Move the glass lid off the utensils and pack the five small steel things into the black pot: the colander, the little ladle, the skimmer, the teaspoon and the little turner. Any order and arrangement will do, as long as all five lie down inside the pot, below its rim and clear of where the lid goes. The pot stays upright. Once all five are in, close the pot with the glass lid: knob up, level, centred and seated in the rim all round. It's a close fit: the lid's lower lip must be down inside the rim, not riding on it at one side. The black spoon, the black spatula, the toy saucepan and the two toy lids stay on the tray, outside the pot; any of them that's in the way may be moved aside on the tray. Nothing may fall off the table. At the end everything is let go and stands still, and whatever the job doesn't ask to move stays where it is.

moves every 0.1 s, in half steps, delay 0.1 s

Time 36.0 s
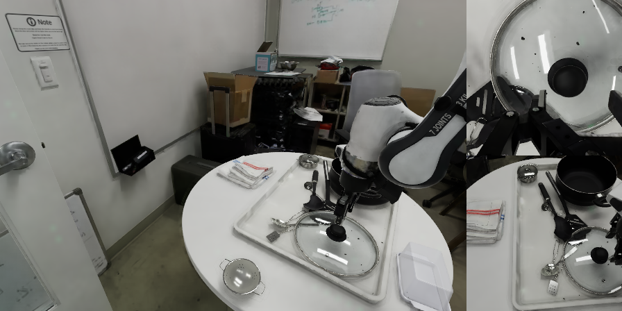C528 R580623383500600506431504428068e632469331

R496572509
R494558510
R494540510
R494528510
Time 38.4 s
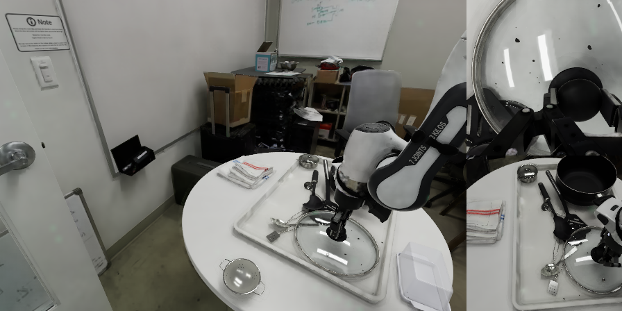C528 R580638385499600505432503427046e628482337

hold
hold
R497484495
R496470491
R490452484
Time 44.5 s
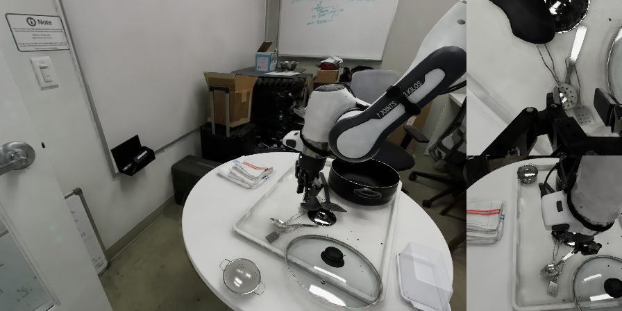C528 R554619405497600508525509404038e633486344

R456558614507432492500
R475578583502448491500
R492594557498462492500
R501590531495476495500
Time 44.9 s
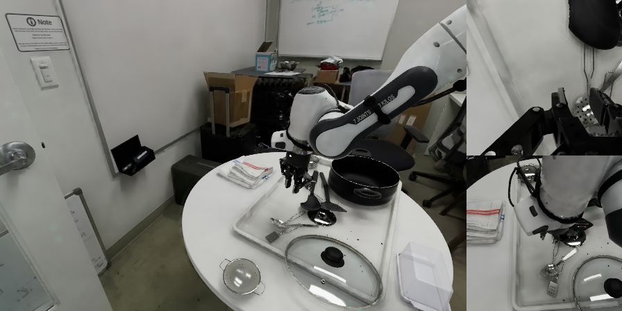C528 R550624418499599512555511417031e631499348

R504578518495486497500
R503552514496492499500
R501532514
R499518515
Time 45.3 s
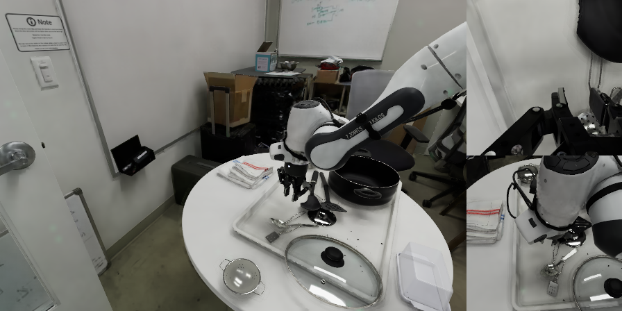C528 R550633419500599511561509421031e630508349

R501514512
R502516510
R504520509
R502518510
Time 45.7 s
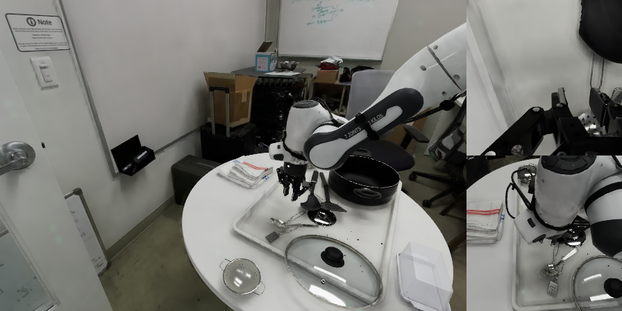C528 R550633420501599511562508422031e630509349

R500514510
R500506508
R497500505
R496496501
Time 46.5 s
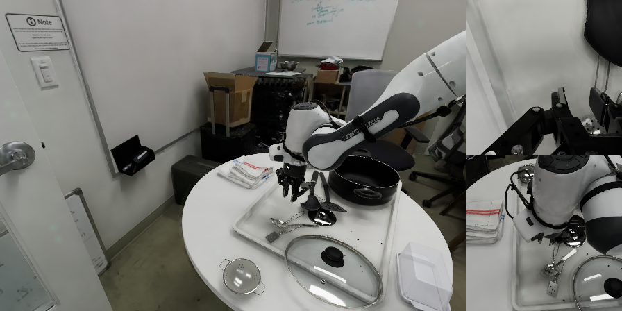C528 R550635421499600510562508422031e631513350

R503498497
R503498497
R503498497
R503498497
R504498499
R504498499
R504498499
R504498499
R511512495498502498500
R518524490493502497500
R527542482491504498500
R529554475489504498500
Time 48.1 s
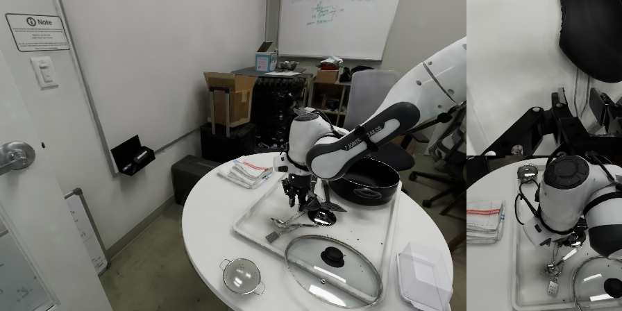C528 R556643417505600506562502422031e631515350

R504532489495502503500
R500526492497502503500
R499522494497502503500
R499520494497502505500
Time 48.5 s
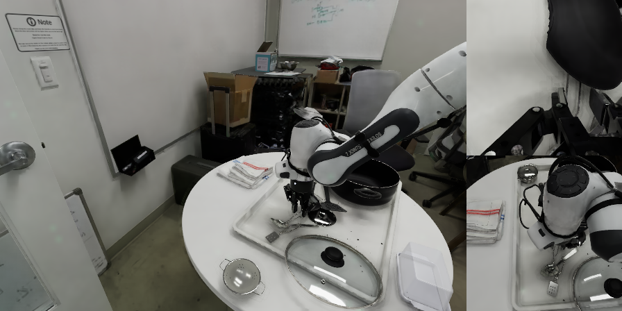C528 R559648415506600504562499422031e632517350

R497518497497502505500
R495518497497502505500
R496516499497502505500
R494514499497502505500
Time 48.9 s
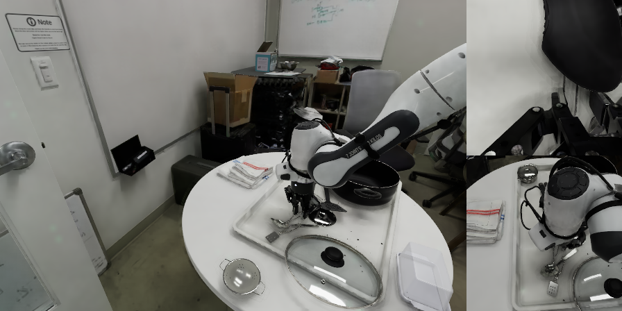C528 R559649414507600503562498422031e632517350

R494514499497502505469
R494512499497502505469
R492512500497502505472
R492510500497502505481
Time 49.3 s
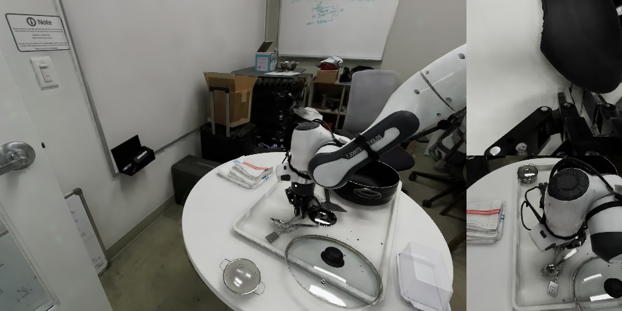C528 R560649414507600503562498422019e632517350

R492510502499502504485
R492510502499502504485
R492510500499500504485
R494510499
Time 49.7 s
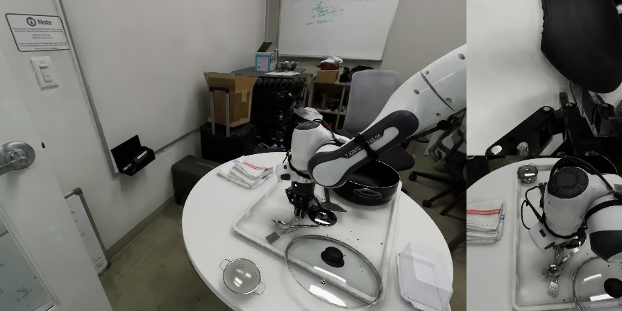C528 R559649414506600502561498421016e632518350

R496510499
R498510498
R497510497
R499510496
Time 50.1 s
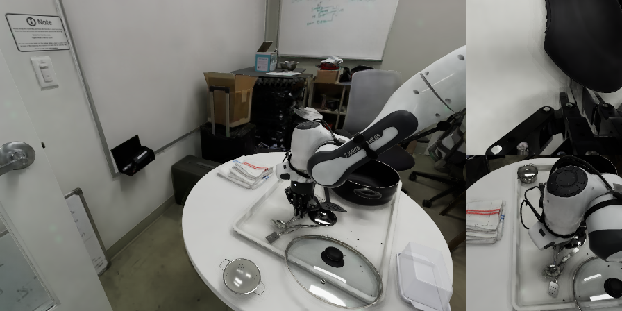C528 R559649414505600502561498421015e632518350

R499510496
R499510496
R499510496
R499510496
R499510496
R499510496
R499510496
R499510496
R499510496
R499510496
R501510496
R501510496
R501502496495500507490
R502492498491500514490
R499478496485500524490
R497464497480500529490
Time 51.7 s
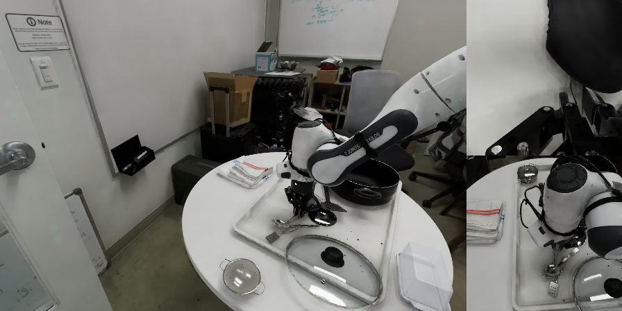C528 R558649415502600499561498421016e633519352

R484450481485500524490
R470438468491500514490
R469406464497498507490
R473376463
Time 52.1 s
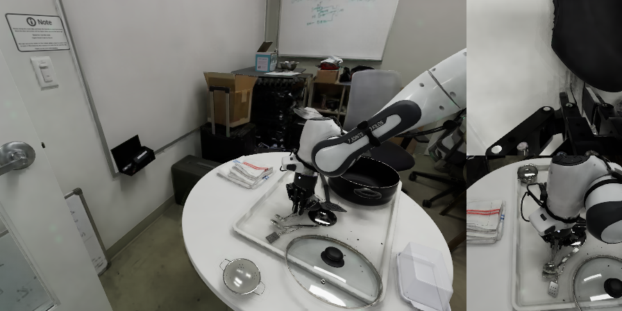C528 R556647414489599492561500420015e639517355

R492340473
R512318481501498494490
R548332494500500492490
R580354501499502488490
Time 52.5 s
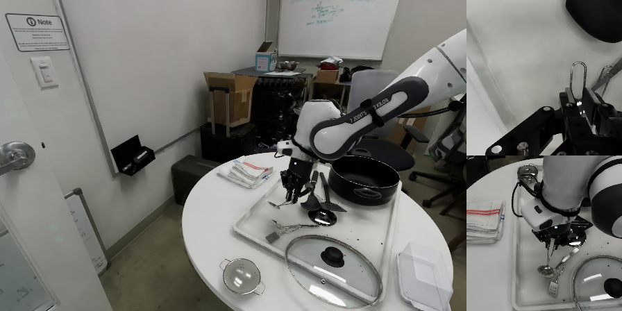C528 R549630414485599493562503422015e639506355

R628400521499502486490
R660436537501502485490
R683462550501500485490
R693472558503498485490
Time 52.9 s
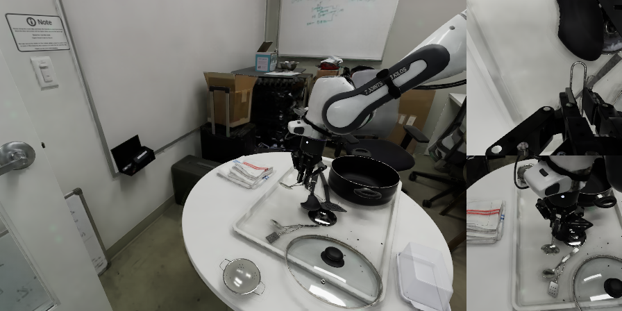C528 R559618420487599494561503421015e645494356

R692472564505498485490
R686470565505498487490
R681466567507498486490
R676466566507496486490
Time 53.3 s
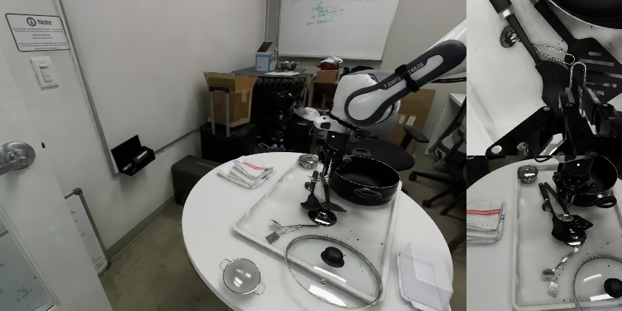C528 R588618434491599494560500420015e658490361

R675466568507496486490
R675466568507496486490
R666470564507496486490
R655476560507496486490
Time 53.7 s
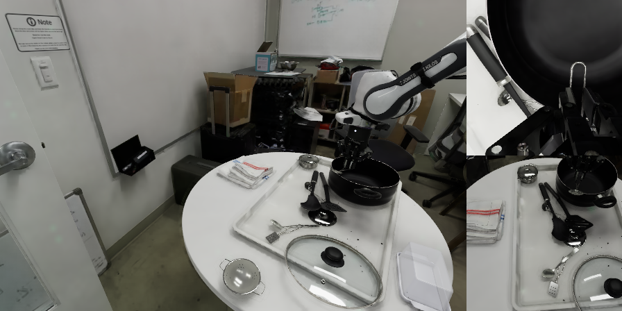C528 R613618447494600497561501420016e667489363

R621504549505496487490
R593532539506498489490
R552570523504498491490
R525600513504496491490
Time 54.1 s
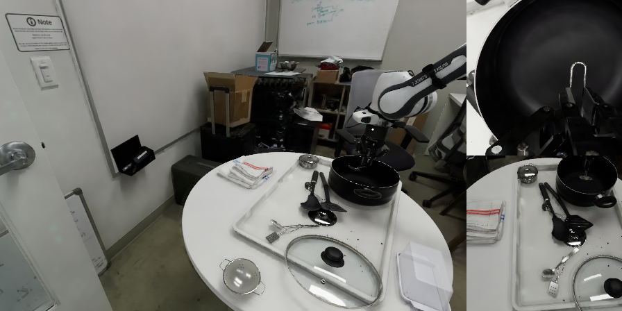C528 R630620454497600498560500420016e673490364

R508606510505496493490
R503598514507496492490
R502572518507496492490
R503548522507498492490
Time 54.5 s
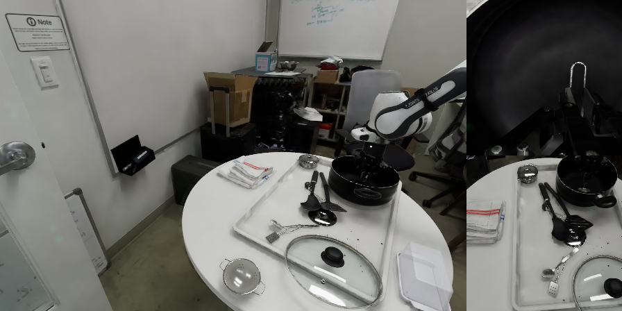C528 R633638453497600497561499420016e673502367

R506530525507498492490
R506520525507498492490
R507516523507496492490
R506514519507496492490
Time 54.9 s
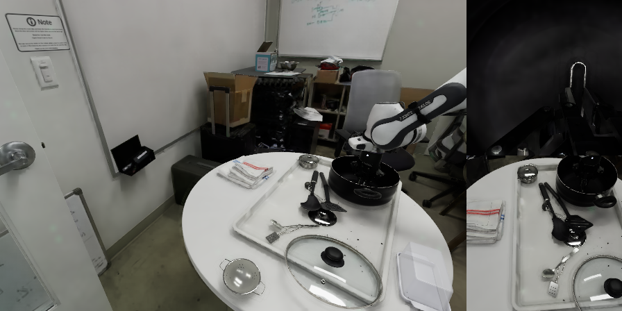C528 R632646453497600497560499420016e671510368

R508504517507496492521
R506494517507496492521
R507490515507496492521
R507488513505496493512
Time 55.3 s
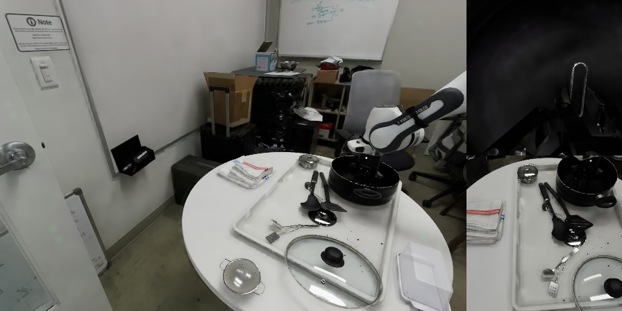C528 R632649454497600497561500420028e671513368

R509488512505498493500
R508486510505498493500
R508486510505498493500
R506486509505498493500
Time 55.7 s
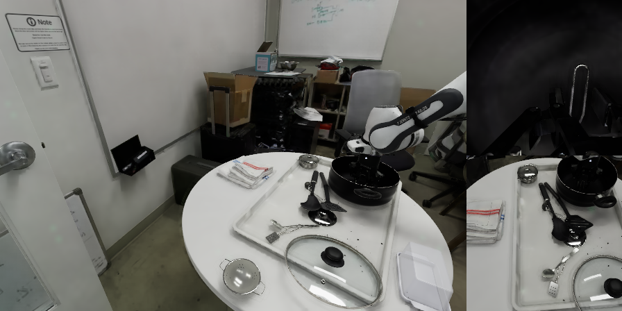C528 R633649455498600498561500421036e671514368

R503486505503500495500
R502488502
R504490499
R503492497
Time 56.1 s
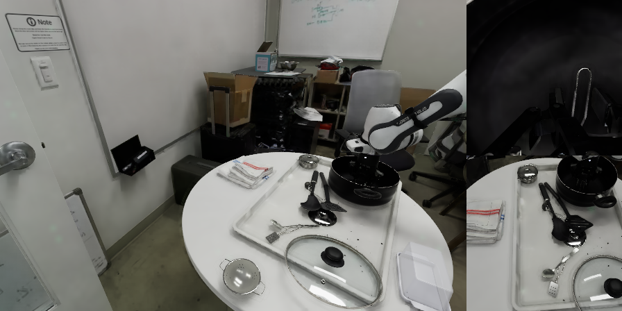C528 R633648456500600500562500422036e670514368

R503494495
R503496493
R502498491
R502500489
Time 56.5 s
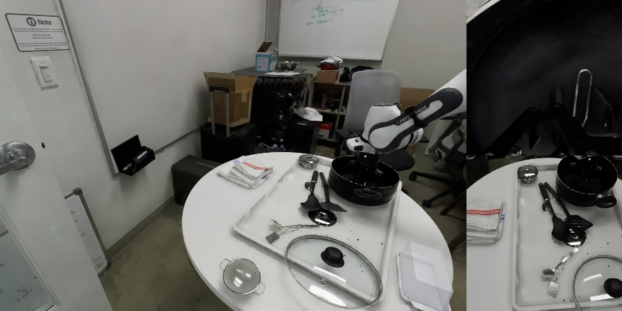C528 R633647457500600500561500421036e670513368

R502500491
R501498494
hold
hold
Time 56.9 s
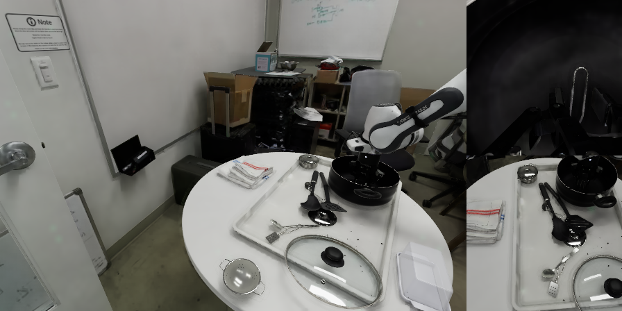C528 R633647455500600499561499421036e670512368

hold
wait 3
R500484502
R498464502
R498420500
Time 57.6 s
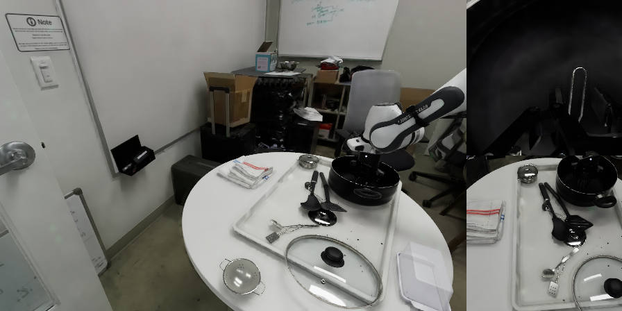C528 R634646456500600500561499421036e670511368

R498382498
R496348493
R497328484
R486344464494504501500
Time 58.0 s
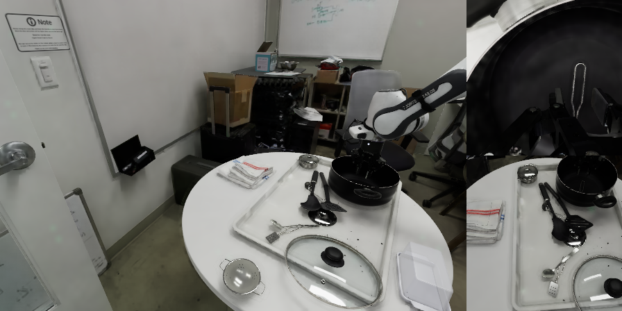C528 R633632459500600503562502421036e671500367

R474366448492508502500
R439418417491516506500
R409460395490522508500
R383496376490528510500
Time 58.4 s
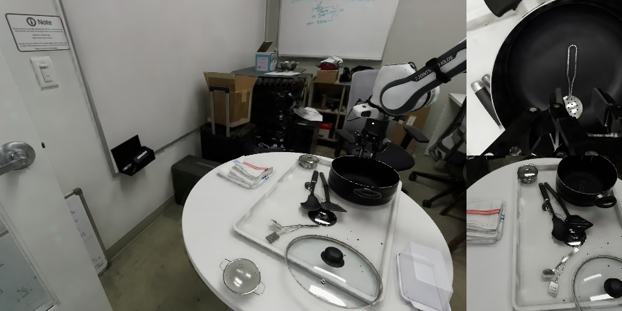C528 R629613454499600503558503418036e671485362

R363514370492534512500
R355520370495536513500
R353520373495538513500
R356516378495538513495
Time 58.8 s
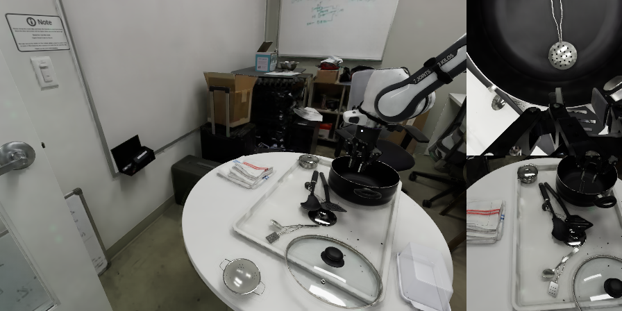C528 R610615436495600500544502410036e665479358

R360512383495540513495
R358512386495540513495
R359512388494540511500
R367524400494536511500
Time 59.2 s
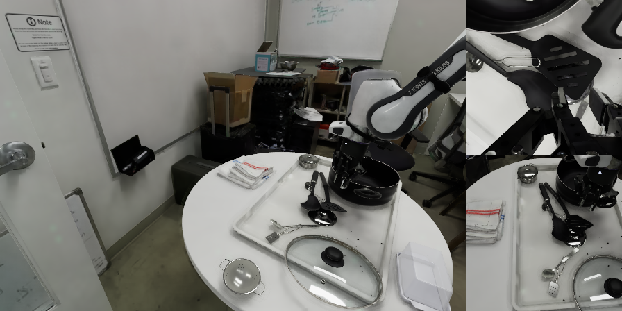C528 R588619416488599499526502403030e655477354

R378534412494532510500
R408554445497524507500
R432574472497516507500
R456572495499510504500
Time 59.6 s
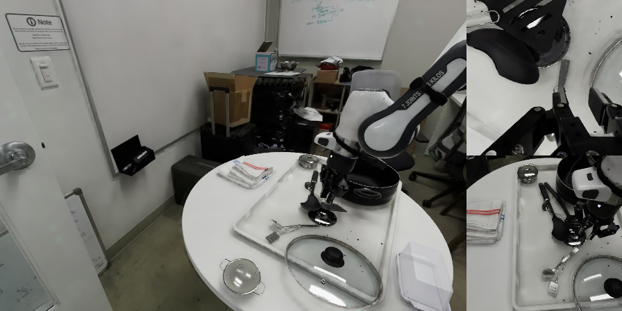C528 R573623401485599498512500401029e647479350

R466566514499506504500
R470544523
R469528525
R468516523
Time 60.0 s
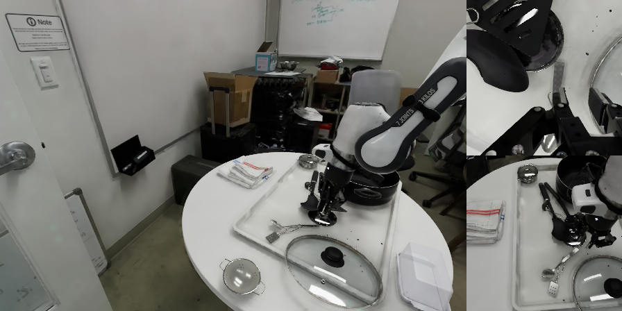C528 R572630399484599498510499400029e644483351

R469512519
R471512517
R473512516
R474512514
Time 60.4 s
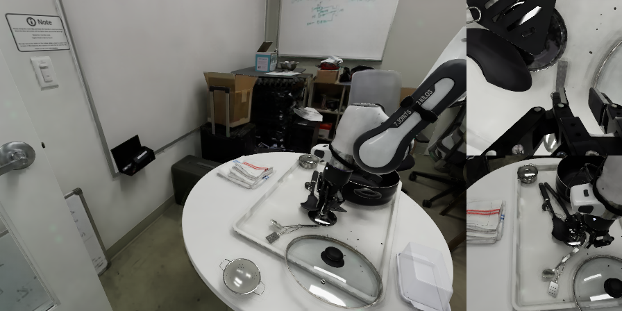C528 R571631400484599498509499400029e643485352

R481508515
R488502513
R496498509
R501496506
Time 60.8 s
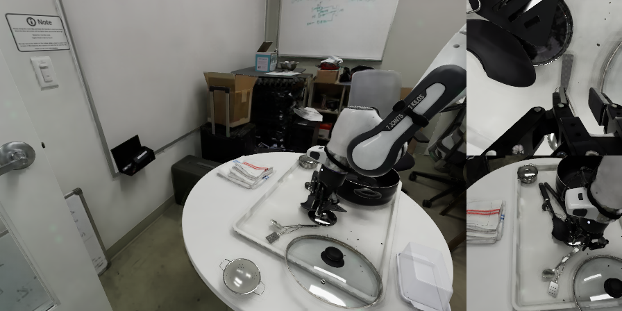C528 R567633401482598498508500400029e642487352

R504494501
R505496497
R505496495
R505496495
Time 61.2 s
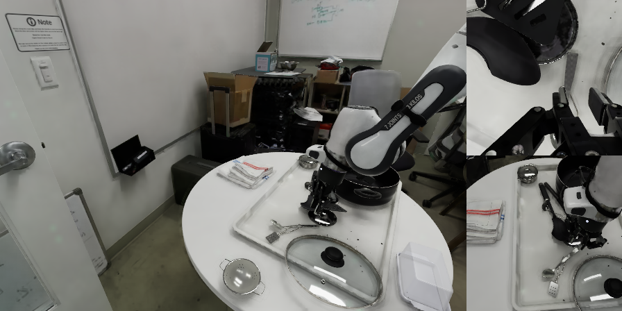C528 R567632402482598499509500400029e642488352

R503496495
R503496497
R503494497
R502494498
R502494498
R498510498500494500500
R494526499500490502500
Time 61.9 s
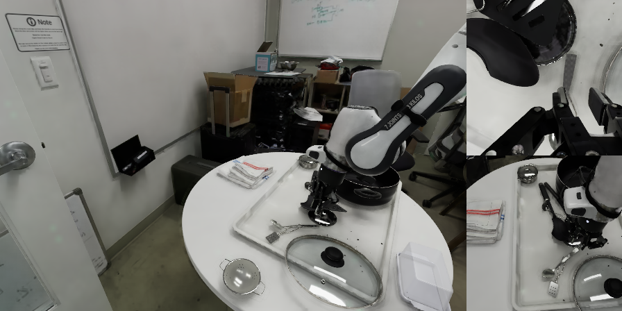C528 R567633402483598498509500400029e642488352

R488548501498486502500
R482568502499486504500
R479580505499490504500
R477582505501494504500
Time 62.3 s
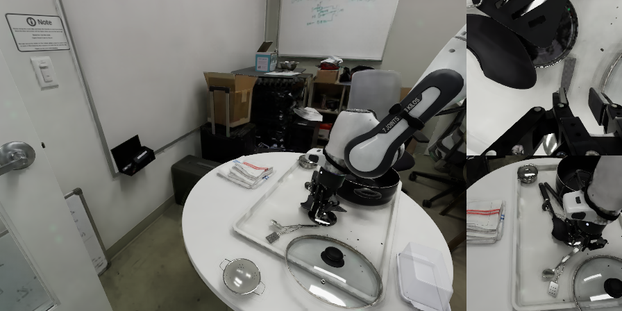C528 R568636401483599497515499401029e641491353

R477570507
R477556507
R479538509
R481528508503500505500
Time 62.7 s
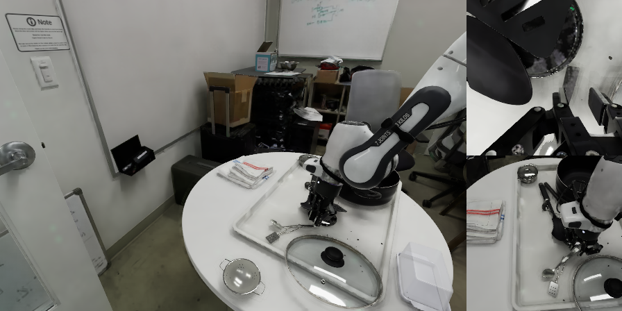C528 R567644400483598495516498401029e640498354

R484524510505500505500
R484522510
R483526508
R483528508
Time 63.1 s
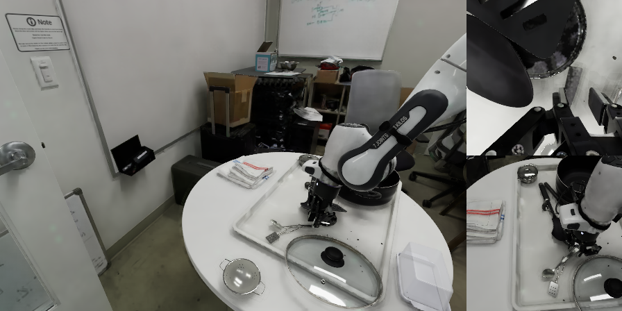C528 R566646401483598495516498401029e639499354

R483530506
R483530506
R483528508
R485526507505500503500
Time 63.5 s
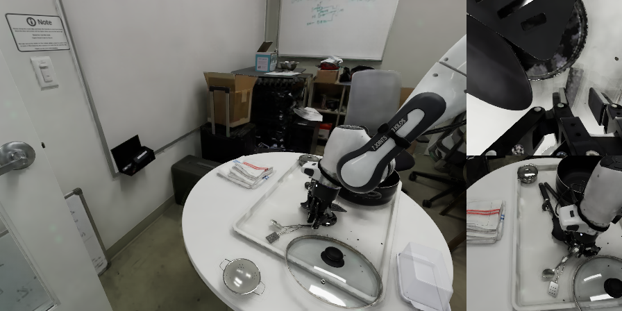C528 R566647400483598495516497401029e639501354

R485524507505500503500
R487522507505498503500
R487520507505498503471
R489520506505500503471
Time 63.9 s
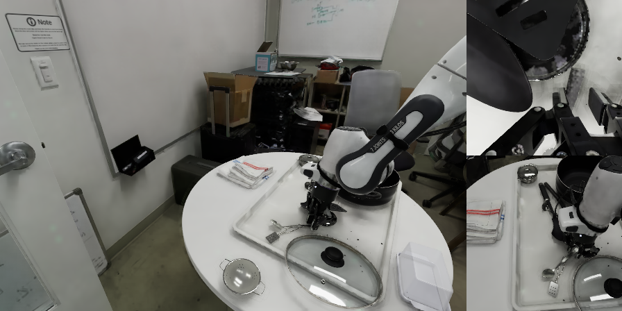C528 R565648401483598495516497401029e639502354

R489518506505500503474
R489518506505500503483
R489518506505500503493
R493516504
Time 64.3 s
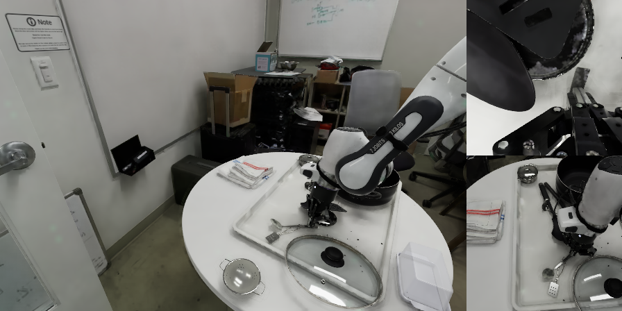C528 R565648401482598495517498401000e639503354

R496516501
R500516498
R501516496
R503514495
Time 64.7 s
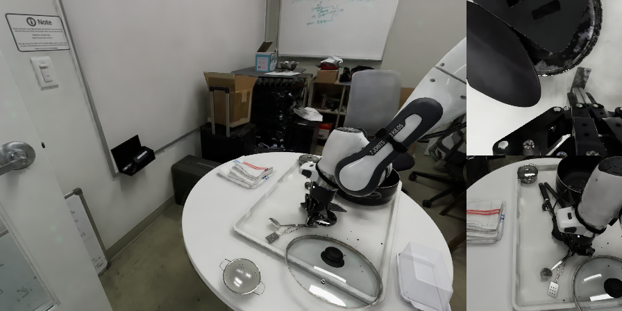C528 R564649402481598497517500401000e639503354

R503514493
R503514493
R503514493
R503514493
R503514493
R503514493
R503514493
R503514493
R503514493
R503514493
R503514493
R503514493
R505514493
R505514493
R505514493
R505500495
R505486497
R510464498498500500514
R512442499498500500511
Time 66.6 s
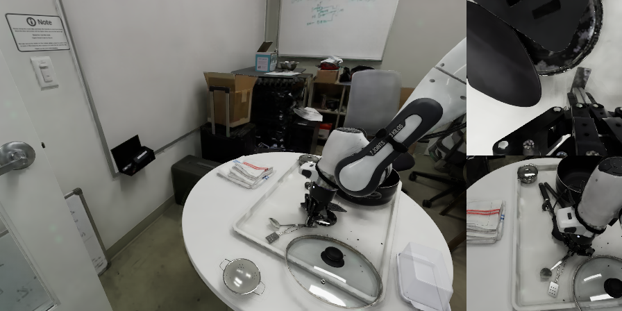C528 R563649402481598497517500401000e639503354

R520416500498500500525
R530390497498500498515
R535390492498500498520
R538398486497498497511
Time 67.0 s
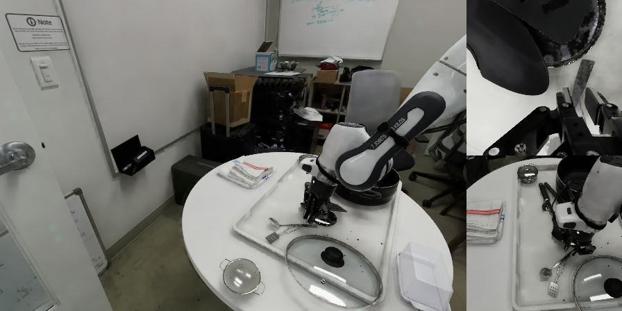C528 R563643404479598498516501401025e640500355

R538422479497498495500
R534444476495498495500
R531458475495498495500
R528464477495498495500
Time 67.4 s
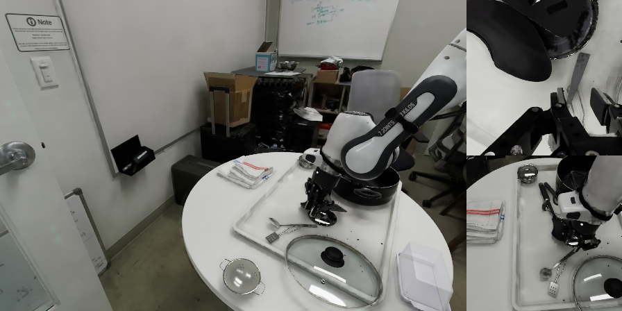C528 R564637405479598499516502401033e642494354

R525464482495500495500
R523462485497500495500
R522462487
R516468488
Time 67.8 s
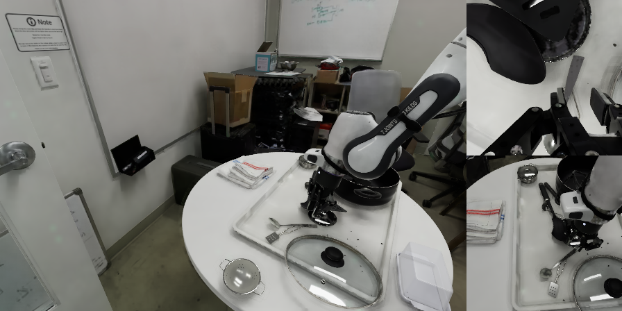C528 R566636403480598498516501401033e643492354

R510476492
R503486495
R500496498
R496504501
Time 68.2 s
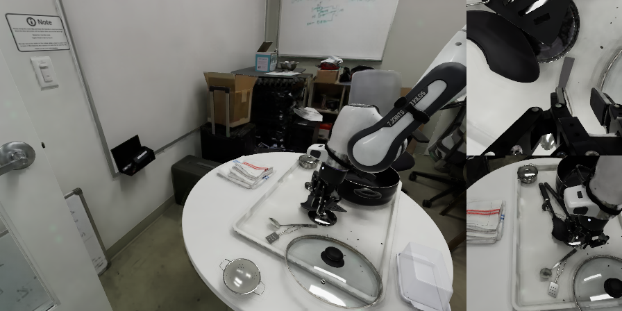C528 R568631402482598497517500401033e644487353

R495508503
R495508503
R495506505
R495506505
R495506505
R495506505
R495506505
R493506506
R493504506
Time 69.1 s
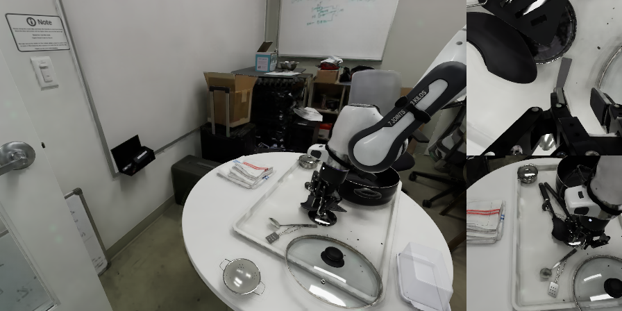C528 R568632401482598496516499401033e644487353

R493504506
R495502505
R497500503
hold
